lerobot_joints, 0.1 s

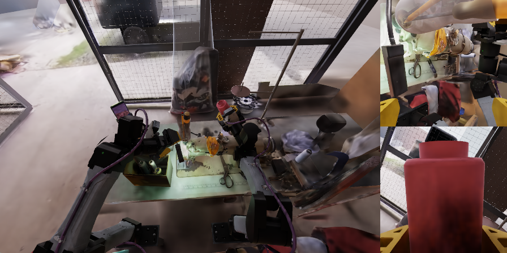R joints -7 80 53 37 -25 -26, 448 -213 693, 94 31 15, 20 -84 50, 53. L joints -21 72 90 -58 35 -52, 263 31 704, 39 -75 -54, 6 -56 83, 81. Camera -59 -34 1196, 64 -1 -77, -3 -100 -2
{"right_j1.pos": -6.8, "right_j2.pos": 80.4, "right_j3.pos": 53.0, "right_j4.pos": 36.6, "right_j5.pos": -24.5, "right_j6.pos": -26.5, "right_grip.pos": 56, "left_j1.pos": -20.6, "left_j2.pos": 72.5, "left_j3.pos": 90.3, "left_j4.pos": -58.2, "left_j5.pos": 34.5, "left_j6.pos": -52.2, "left_grip.pos": 87}

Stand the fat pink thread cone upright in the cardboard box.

{"right_j1.pos": -2.6, "right_j2.pos": 69.9, "right_j3.pos": 44.4, "right_j4.pos": 40.3, "right_j5.pos": -20.4, "right_j6.pos": -35.0, "right_grip.pos": 13, "left_j1.pos": -21.5, "left_j2.pos": 71.5, "left_j3.pos": 89.4, "left_j4.pos": -51.7, "left_j5.pos": 38.3, "left_j6.pos": -55.1, "left_grip.pos": 88}
